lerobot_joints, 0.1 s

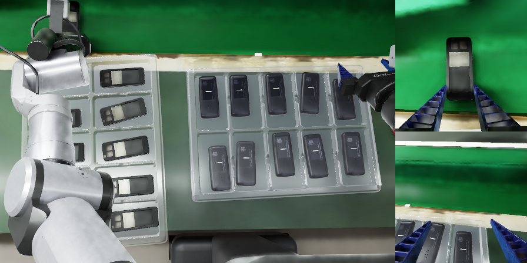R joints 2 -8 1 -120 -13 57 -94, 438 -223 124, 80 11 -59, 13 -99 -1, 103. L joints -37 38 -13 -38 45 26 104, 550 469 14, 67 13 -73, 0 -98 -17, 47. Camera 144 196 862, 18 -6 -98, -1 -100 6
{"right_j1.pos": 1.9, "right_j2.pos": -8.2, "right_j3.pos": 0.7, "right_j4.pos": -119.9, "right_j5.pos": -12.6, "right_j6.pos": 56.6, "right_j7.pos": -94.1, "right_grip.pos": 100, "left_j1.pos": -36.5, "left_j2.pos": 38.2, "left_j3.pos": -13.4, "left_j4.pos": -38.0, "left_j5.pos": 44.8, "left_j6.pos": 26.3, "left_j7.pos": 104.2, "left_grip.pos": 46}

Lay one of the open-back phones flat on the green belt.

{"right_j1.pos": 1.9, "right_j2.pos": -8.2, "right_j3.pos": 0.7, "right_j4.pos": -119.9, "right_j5.pos": -12.6, "right_j6.pos": 56.6, "right_j7.pos": -94.1, "right_grip.pos": 100, "left_j1.pos": -37.6, "left_j2.pos": 37.7, "left_j3.pos": -13.7, "left_j4.pos": -35.7, "left_j5.pos": 46.0, "left_j6.pos": 25.5, "left_j7.pos": 105.8, "left_grip.pos": 41}
